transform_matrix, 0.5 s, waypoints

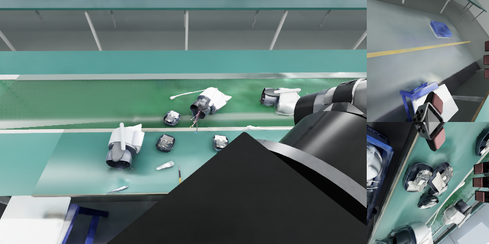R 85 -547 105, 72 17 -68, 38 -91 17, 100, tips -34 87 165, 23 194 214, 18 219 189, 21 239 159. L 462 514 226, 74 -14 -65, -16 -99 4, 117, tips -33 -92 163, 54 -218 212, 49 -244 186, 46 -262 154. Base. Head -40 52. Camera 97 -42 908, 48 -40 -78, -64 -77 1
right matrix: 0.586 0.380 0.716 0.085 0.380 -0.909 0.172 -0.547 0.716 0.171 -0.677 0.105; gripper: 0.100; thumb: -0.034 0.087 0.165; index: 0.023 0.194 0.214; middle: 0.018 0.219 0.189; ring: 0.021 0.239 0.159
left matrix: 0.649 -0.157 0.744 0.462 -0.076 -0.987 -0.142 0.514 0.757 0.036 -0.652 0.226; gripper: 0.117; thumb: -0.033 -0.092 0.163; index: 0.054 -0.218 0.212; middle: 0.049 -0.244 0.186; ring: 0.046 -0.262 0.154
base: 0.000 0.000 0.000
head: -0.699 0.902

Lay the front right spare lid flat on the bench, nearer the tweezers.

right matrix: 0.527 0.187 0.829 0.006 -0.019 -0.973 0.232 -0.630 0.849 -0.138 -0.509 0.105; index: 0.024 0.194 0.214
left matrix: 0.650 -0.158 0.743 0.462 -0.077 -0.987 -0.143 0.514 0.756 0.036 -0.653 0.226; index: 0.055 -0.218 0.212
head: -0.698 0.904
